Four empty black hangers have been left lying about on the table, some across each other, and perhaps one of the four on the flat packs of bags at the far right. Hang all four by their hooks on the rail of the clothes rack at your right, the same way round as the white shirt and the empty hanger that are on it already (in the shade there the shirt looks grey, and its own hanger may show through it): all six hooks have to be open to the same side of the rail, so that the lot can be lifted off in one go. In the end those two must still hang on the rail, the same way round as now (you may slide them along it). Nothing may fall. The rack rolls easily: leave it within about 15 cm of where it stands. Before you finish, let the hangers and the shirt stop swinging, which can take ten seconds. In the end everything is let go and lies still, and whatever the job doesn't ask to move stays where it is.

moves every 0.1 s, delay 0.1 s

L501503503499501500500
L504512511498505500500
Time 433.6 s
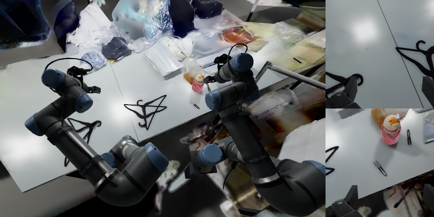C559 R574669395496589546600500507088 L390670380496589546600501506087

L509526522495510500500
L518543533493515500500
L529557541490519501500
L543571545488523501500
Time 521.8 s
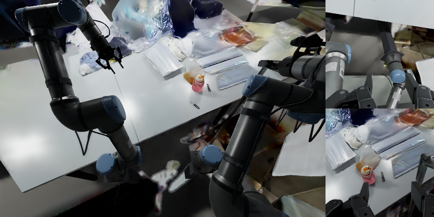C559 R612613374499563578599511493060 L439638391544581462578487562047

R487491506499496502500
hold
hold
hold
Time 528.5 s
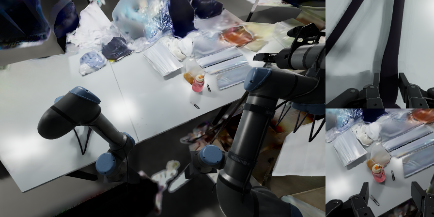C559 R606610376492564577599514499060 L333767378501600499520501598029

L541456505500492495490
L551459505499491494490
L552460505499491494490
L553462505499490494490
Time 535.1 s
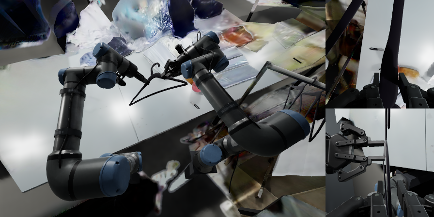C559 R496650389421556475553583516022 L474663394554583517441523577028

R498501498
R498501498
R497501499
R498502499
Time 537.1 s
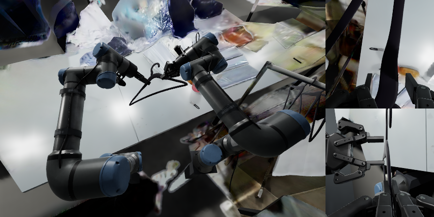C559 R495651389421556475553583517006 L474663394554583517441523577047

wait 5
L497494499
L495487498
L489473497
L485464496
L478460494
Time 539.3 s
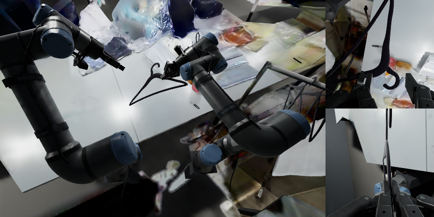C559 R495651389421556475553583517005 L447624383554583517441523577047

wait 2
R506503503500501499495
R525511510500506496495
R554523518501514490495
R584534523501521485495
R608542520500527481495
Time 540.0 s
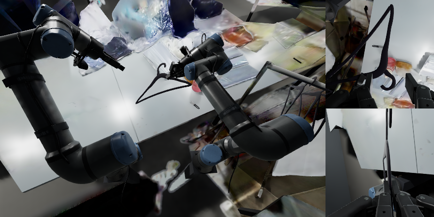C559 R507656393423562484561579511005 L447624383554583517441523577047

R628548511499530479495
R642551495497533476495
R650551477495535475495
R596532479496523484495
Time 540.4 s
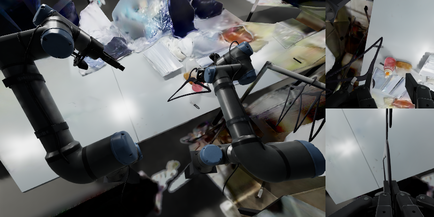C559 R554673397442581510579559483005 L447624383554583517441523577047

R592530466495523485495
R597532451493524483495
R624540426490532478495
R602532423489528481495
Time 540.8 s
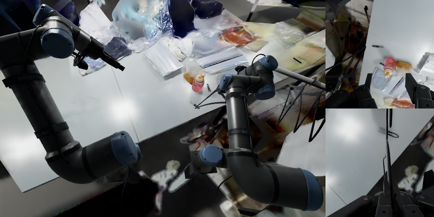C559 R593686383468593519580538453005 L447624383554583517441523577047

R579525427490524485495
R556518440492519489495
R533511460495512493495
R514505482498505497495
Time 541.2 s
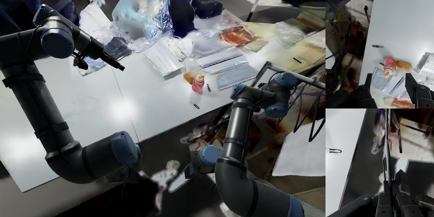C559 R621694360491598515568517429005 L447624383554583517441523577047

R503501495
hold
hold
hold
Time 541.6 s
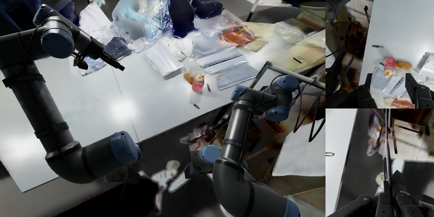C559 R623695357493599514566515427005 L447624383554583517441523577047

hold
R512491507503499497495
R544466525510496488495
R584432542517493475495
R610407545520492466495
R607405533517494466495
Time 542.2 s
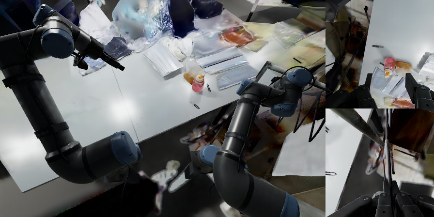C559 R642680367510595528573512433005 L447624383554583517441523577047

R578429518510497475495
R537465507504499488495
R510491501501500497495
R500499500
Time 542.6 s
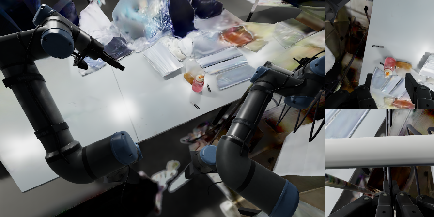C559 R666657374533585541577500437005 L447624383554583517441523577047

hold
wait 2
R498495498501500498495
R496491495503501496495
R494487493505501495495
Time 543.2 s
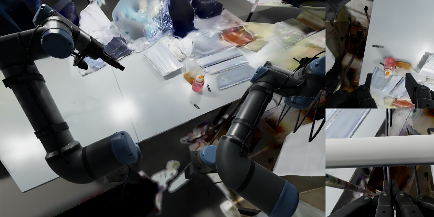C559 R666656374534584542577500437005 L447624383554583517441523577047

R493488492505500496495
R493491493504500496495
R494496494504500496495
R495498494504500496495
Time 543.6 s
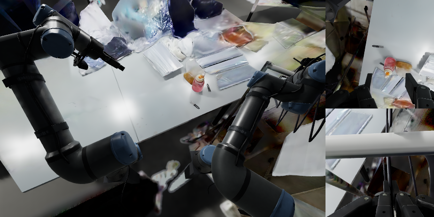C559 R664652371539579547577500436005 L447624383554583517441523577047

R495499494505500497495
R495501495505500496495
R497504496506500496495
R497505496505500495495
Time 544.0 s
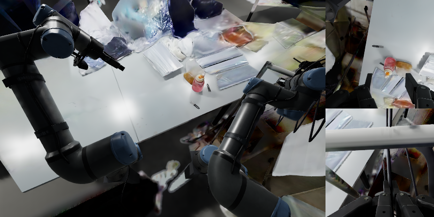C559 R662652369542574552577500436005 L447624383554583517441523577047

R497505496506500495495
R497506497506500495495
R498507497506500495495
R499508499506500494495
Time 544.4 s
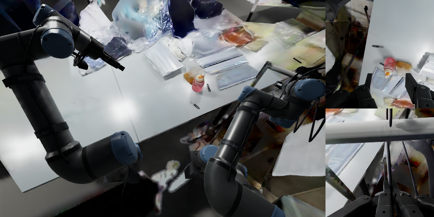C559 R661654368547568557577500436005 L447624383554583517441523577047

R500508499507500494495
R500506501505500496495
R500506500504500496495
R501506501504500496495
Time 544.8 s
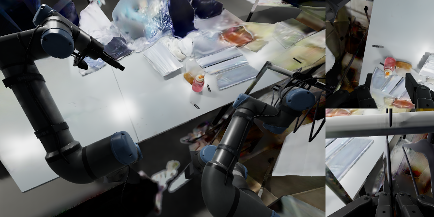C559 R661656368551560562577500436005 L447624383554583517441523577047

R501508501504500496495
R501506502504500497495
R501506501503500497495
R502506502503500498495
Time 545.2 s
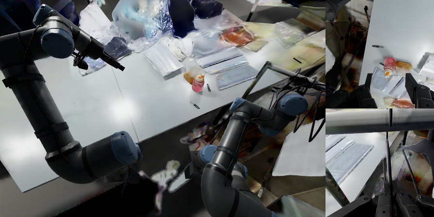C559 R661658368553554565577500436005 L447624383554583517441523577047

R502505502502500498495
R502505502
R501505501501500498495
R501504501
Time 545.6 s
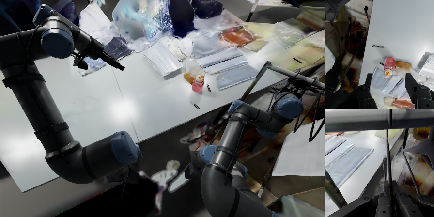C559 R662660369555551566577500436005 L447624383554583517441523577047

R501504501502500499495
R501503502
R501504502502500499495
R501503501
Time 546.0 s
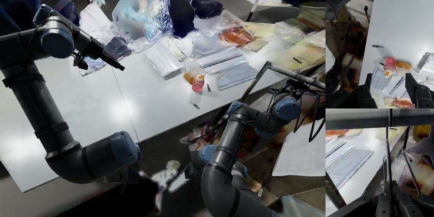C559 R662661369555549567577501436005 L447624383554583517441523577047

R502503501
R502503501501500499495
R502504501
R501504501
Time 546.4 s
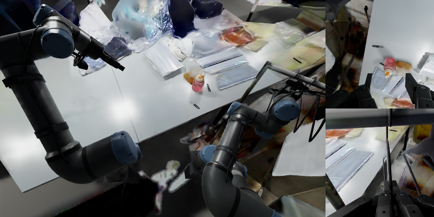C559 R662662370556547568577500436005 L447624383554583517441523577047

R501503501501500499495
R501503502
R501503502501500498495
R501503502
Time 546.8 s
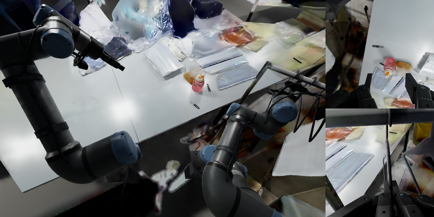C559 R663662370557546569577500436005 L447624383554583517441523577047

R500503501
R500502500
hold
hold
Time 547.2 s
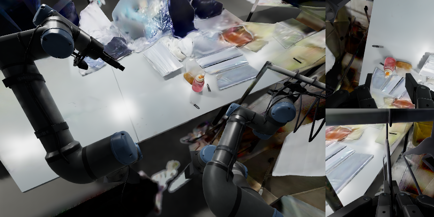C559 R663663370557545569577500436005 L447624383554583517441523577047

hold
R500501500501500500540
R500501500501500500540
R500501500500500500540
R501500500500500500540
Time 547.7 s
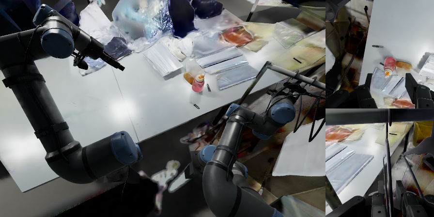C559 R663663370557545569577500436025 L447624383554583517441523577047

R501499500500500500529
R500499500501500500516
hold
hold
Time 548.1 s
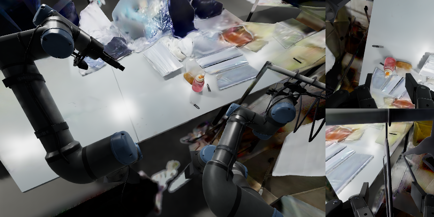C559 R663663370557545569577500436060 L447624383554583517441523577047

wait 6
R496495496
R492491491
R484482481
R479477475
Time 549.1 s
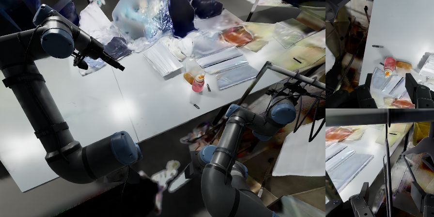C559 R661662368557545569577500436060 L447624383554583517441523577047

R477474474
R479477477
R488486486
R495493493
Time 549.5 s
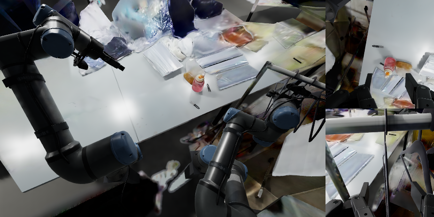C559 R654654359557545569577500436060 L447624383554583517441523577047

hold
hold
hold
hold
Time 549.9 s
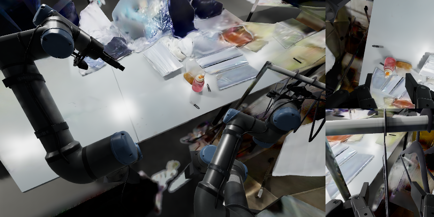C559 R653653358557544569577500436060 L447624383554583517441523577047

hold
hold
hold
hold
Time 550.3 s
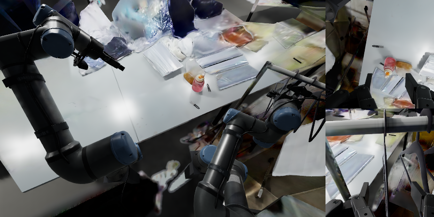C559 R653653358557544569577500436060 L447624383554583517441523577047

hold
hold
hold
hold
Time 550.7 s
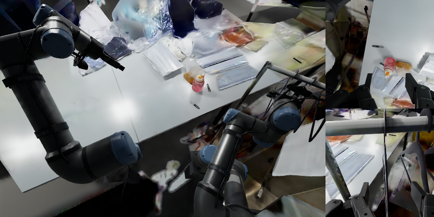C559 R653653358557544569577500436060 L447624383554583517441523577047

hold
hold
hold
hold
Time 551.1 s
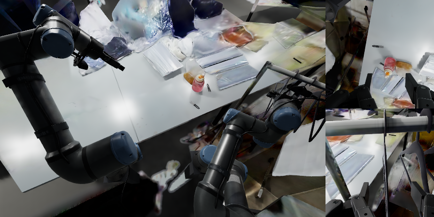C559 R653653358557544569577500436060 L447624383554583517441523577047

done
